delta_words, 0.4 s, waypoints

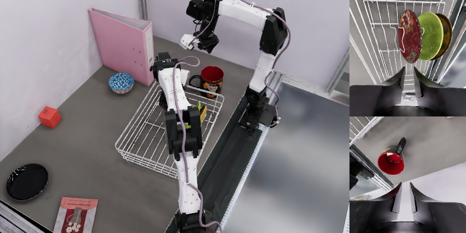R 138 818 1032, -16 99 -1, -63 -9 77, 24. L -2 869 736, 20 94 27, 92 -9 -37, 26. Camera 1031, 0 78 63, 100 0 0

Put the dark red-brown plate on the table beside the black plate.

R up 1 tipaway 0 close 1 L right 22 up 20 away 20 tipaway 5 cw 3 tipright 3
